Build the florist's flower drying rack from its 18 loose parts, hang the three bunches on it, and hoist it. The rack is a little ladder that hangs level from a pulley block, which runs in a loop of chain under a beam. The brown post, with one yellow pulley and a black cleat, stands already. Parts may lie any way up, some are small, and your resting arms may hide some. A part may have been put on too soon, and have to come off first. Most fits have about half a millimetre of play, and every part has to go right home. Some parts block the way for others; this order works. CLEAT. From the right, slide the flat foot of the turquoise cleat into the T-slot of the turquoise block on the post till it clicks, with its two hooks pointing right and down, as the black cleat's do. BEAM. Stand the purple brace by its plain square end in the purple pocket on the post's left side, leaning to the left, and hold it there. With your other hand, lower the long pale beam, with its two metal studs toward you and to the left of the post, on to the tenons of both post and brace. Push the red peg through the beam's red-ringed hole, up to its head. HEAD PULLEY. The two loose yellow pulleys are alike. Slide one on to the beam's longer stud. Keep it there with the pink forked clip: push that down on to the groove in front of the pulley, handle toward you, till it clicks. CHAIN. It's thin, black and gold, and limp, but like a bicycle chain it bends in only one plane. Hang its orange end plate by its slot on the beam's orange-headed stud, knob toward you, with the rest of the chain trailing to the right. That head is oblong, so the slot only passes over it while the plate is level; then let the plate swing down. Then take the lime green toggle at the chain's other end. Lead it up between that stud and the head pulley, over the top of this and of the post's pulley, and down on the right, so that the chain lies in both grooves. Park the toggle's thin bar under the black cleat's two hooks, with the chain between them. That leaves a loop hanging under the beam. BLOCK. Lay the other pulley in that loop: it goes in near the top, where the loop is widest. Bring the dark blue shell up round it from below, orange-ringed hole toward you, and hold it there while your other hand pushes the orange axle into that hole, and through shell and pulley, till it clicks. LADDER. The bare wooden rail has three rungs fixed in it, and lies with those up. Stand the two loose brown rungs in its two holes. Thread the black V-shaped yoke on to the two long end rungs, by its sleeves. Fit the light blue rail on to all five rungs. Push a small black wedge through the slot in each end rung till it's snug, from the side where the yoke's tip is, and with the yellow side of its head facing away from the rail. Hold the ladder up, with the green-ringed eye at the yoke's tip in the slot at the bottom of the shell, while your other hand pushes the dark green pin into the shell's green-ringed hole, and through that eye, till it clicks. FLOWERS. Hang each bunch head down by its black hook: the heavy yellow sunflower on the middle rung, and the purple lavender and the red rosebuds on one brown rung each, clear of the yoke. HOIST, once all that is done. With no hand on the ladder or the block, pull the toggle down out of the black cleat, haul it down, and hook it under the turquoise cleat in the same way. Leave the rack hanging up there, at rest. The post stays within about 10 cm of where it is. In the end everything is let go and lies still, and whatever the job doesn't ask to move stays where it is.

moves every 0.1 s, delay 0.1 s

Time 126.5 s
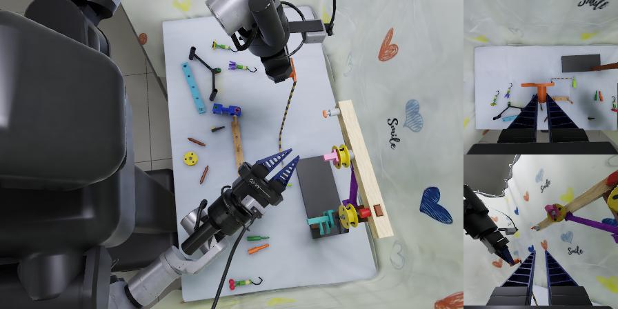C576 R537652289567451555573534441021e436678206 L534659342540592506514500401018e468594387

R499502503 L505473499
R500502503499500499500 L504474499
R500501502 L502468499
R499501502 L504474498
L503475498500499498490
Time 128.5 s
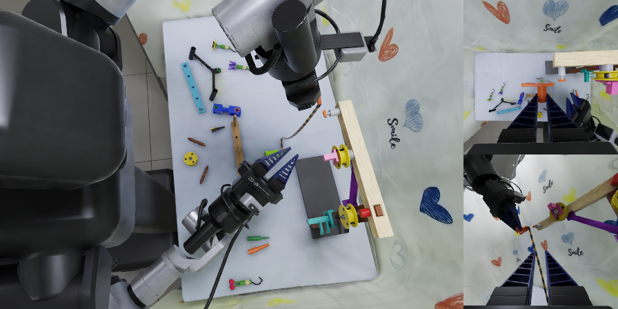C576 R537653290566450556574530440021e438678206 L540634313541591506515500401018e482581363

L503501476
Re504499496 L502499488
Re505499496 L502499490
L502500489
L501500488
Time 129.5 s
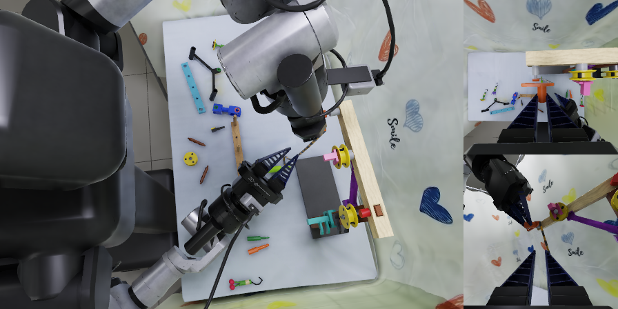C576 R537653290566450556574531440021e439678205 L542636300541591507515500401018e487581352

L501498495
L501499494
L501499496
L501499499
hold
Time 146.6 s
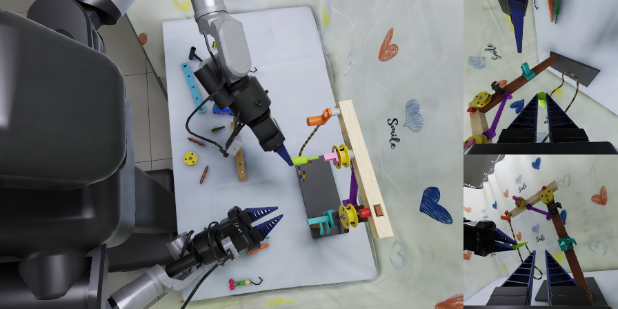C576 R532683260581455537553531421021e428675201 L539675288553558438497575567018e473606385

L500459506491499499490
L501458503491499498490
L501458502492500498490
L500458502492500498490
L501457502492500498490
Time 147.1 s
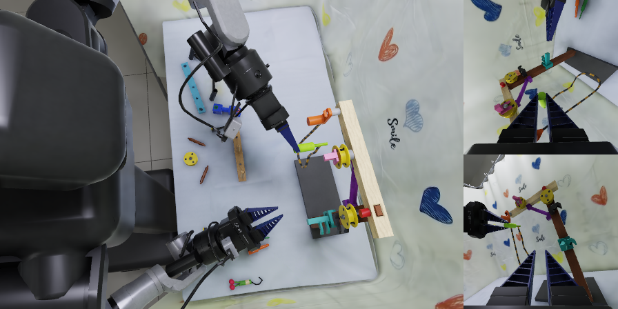C576 R532683260581455537553531421021e428675201 L539654290554546429499584554018e464599391

L501470501494500499490
L502482501497499499490
L501490501
L501493501499500499490
L501497502
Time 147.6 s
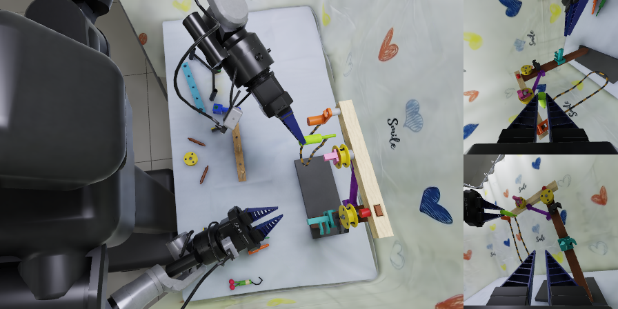C576 R532683260581455537553531421021e428675201 L539643290555540426500588547018e460595392

L501498502
L502499502
L502499502
L501499502
L501499502
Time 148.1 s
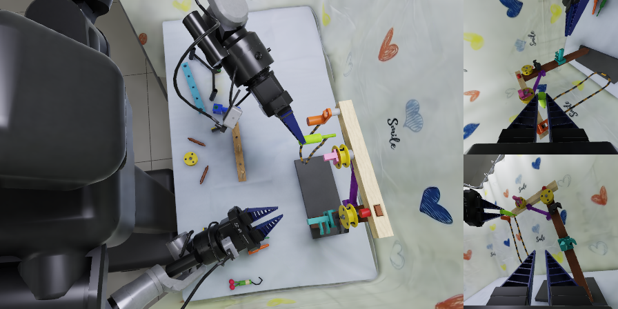C576 R532683260581455537553531421022e428675201 L539642290554539426500588547018e460595392

hold
hold
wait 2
L500493499498500500490
L500486499497501499490
L500479498496501499490
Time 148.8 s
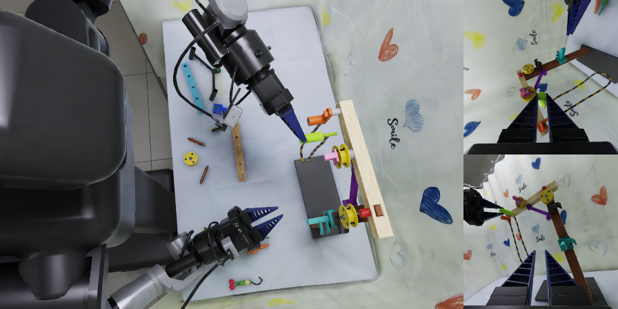C576 R532683260581455537553531421022e428675201 L539640291555538425501589545018e459595393

L500474497495501498490
L501474493496501498490
L502476489497500499490
L503480483497500500490
L503484479
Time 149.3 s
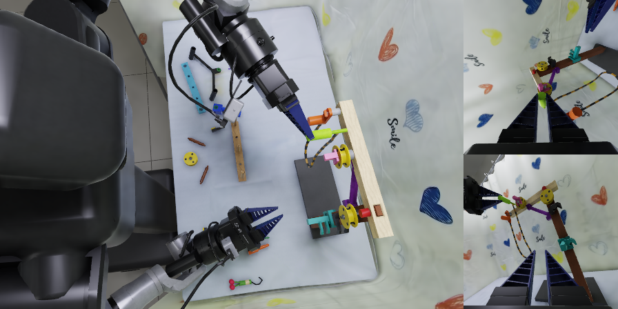C576 R532683260581455537553531421022e428675201 L539628287555531422503592539018e459592392

L504490476499501499490
L504495474498501499490
L504499474
L504500473498500500490
L505501472498500499490
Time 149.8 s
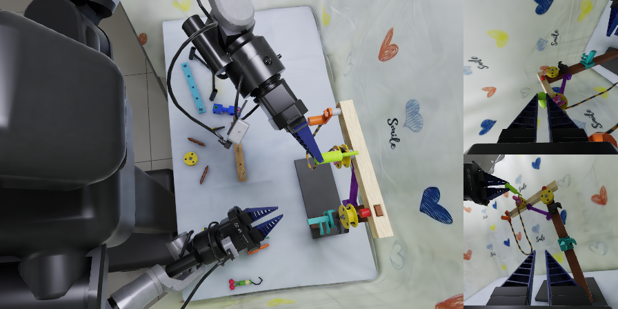C576 R532683260581455537553531421022e428675201 L541624274555529421503593536018e469594386

L504503472498500500490
L504504473497500500490
L504504473
L505505473498500500490
L505503472497501499490
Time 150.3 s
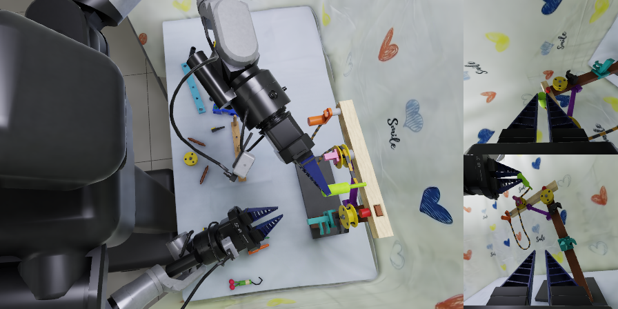C576 R532683260581455537553531421022e428675201 L544626260555525420504594533018e480602377

L504507474
L504509475498500500490e515512479
L504512476
L503516476498500500490
L503518480
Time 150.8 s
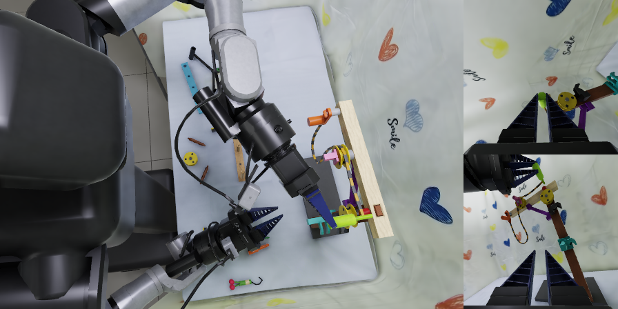C576 R532683260581455537553531421022e428675201 L546630247555521419506596529018e488610367

L502520483
L502523489
L501527493
L500530495
L499530495501501501490
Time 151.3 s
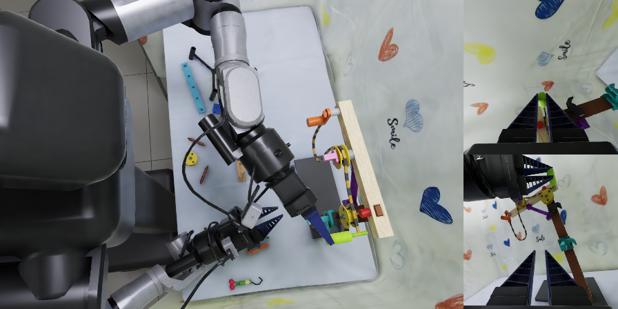C576 R532683260581455537553531421022e428675201 L548641241555520419506596527018e490622361

L499530497
L499527499502500501490
L499520499
L499516499
L499515499
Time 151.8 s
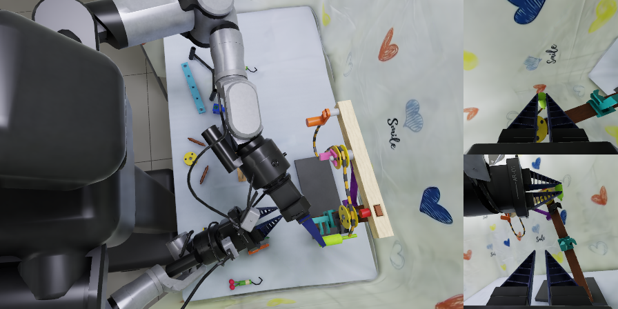C576 R532683260581455537553531421022e428675201 L548653240555522419505596529018e489630359

L499514499
L499512499
L499510499
L499508499
L499507499
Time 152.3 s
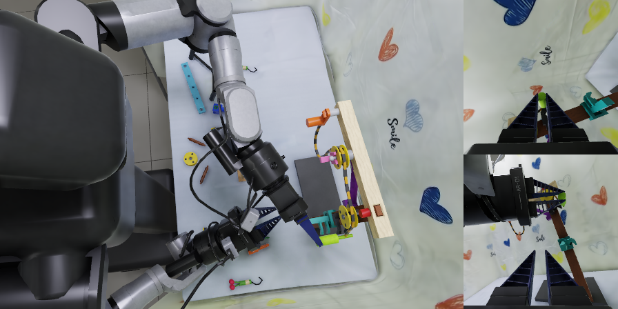C576 R532683260581455537553531421022e428675201 L548658240555522419505596529018e488634359

L499508499
L499507499
L498505499e501498498
L499504498e502497498
L499503499
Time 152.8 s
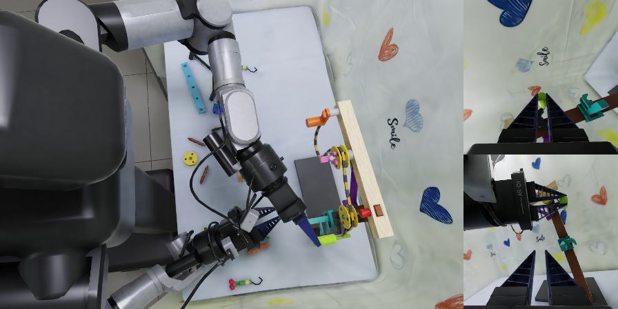C576 R532683260581455537553531421022e428675201 L548660240555522419505596529018e488636359

L499502499
L499501499
L498501499
L498501499
L499501499
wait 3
L498501502501500500490
L497502505
L497502509
L497501510
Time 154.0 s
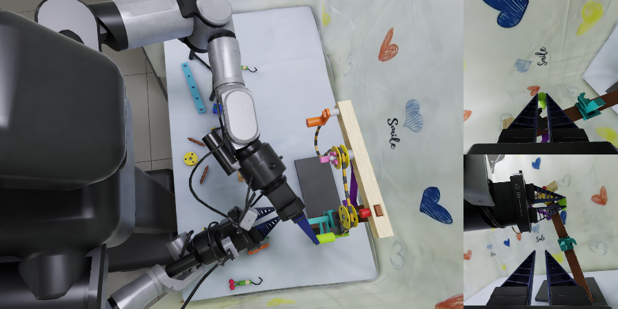C576 R532683260581455537553531421022e428675201 L547661241555523420505595530018e488635359

L498500508
L498496506
L498494506
L499491503
L499489500
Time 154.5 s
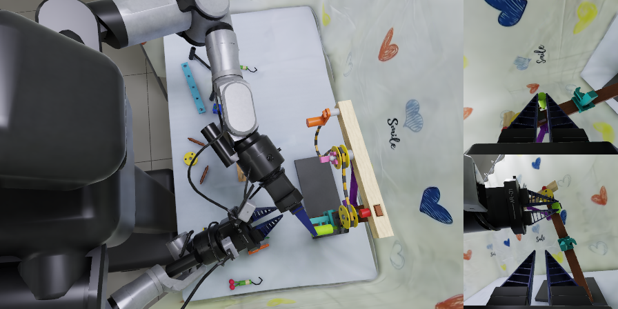C576 R532683260581455537553531421022e428675201 L546661245555523420505595530018e486634363

L499493500
L499497500
hold
hold
L499499500500500500514
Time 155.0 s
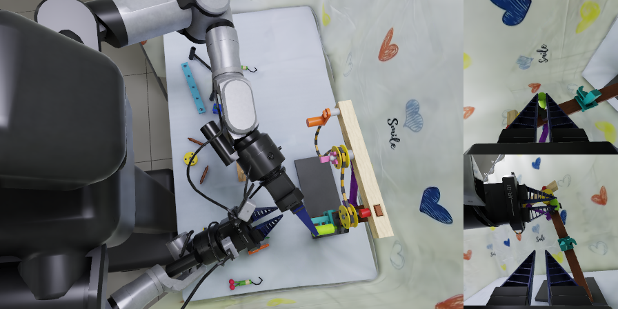C576 R532683260581455537553531421022e428675201 L546659245555523420505595530018e487632363

L499499500500500500514
L500500500500499500510
L502500501
hold
hold
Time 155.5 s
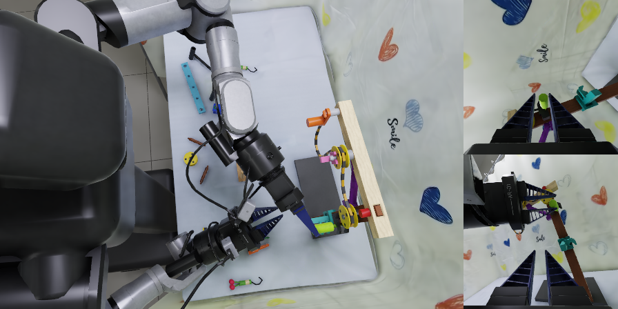C576 R532683260581455537553531421022e428675201 L546659245556523420505595530030e487632363

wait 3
L493502496
L485504491
L474507495496499503500
L469510503492496506500
L467513521484492513500
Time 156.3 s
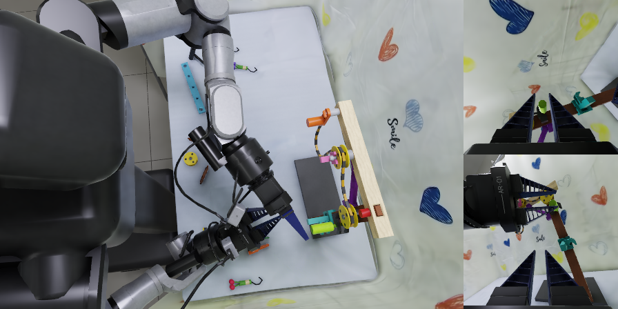C576 R532683260581455537553531421022e428675200 L539660244557521421502596527030e483638364

L465514536477489518500
R495506505495499507500 L468517545477488520500
R491512509491498515500 L468516545477490520500
R485515514487496521507 L471515546478492520500
R481518518483494525507 L472516547480493521500e433502529
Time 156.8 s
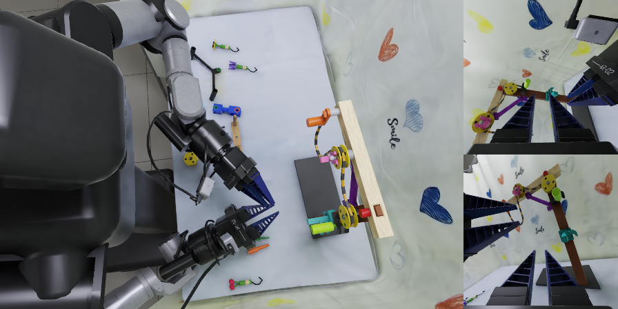C576 R530688264586473543550531419023e421672198 L523667263566510425468594485030e454658377

R478517519481491524508 L474515548481494522500e437490528
R478516520481488522505 L474516548482495522500
R478516521480485519508 L477517549483496523500
R477515522480483517506 L478518549484497524500
R477515524480479514509 L481519551486497525500
